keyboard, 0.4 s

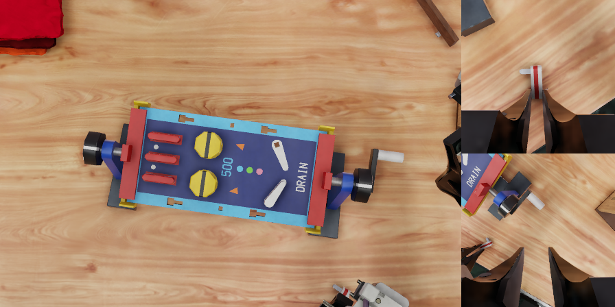R 241 530 112, -34 81 48, 82 1 57, 29. L 146 733 -46, 42 66 63, 83 1 -56, 12. Camera 755, 0 97 24, 100 0 0

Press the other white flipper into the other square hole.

R> a16 s7 i1 e2 j13 x1 L> a42 r19 s13 i1 q1 l1 x12
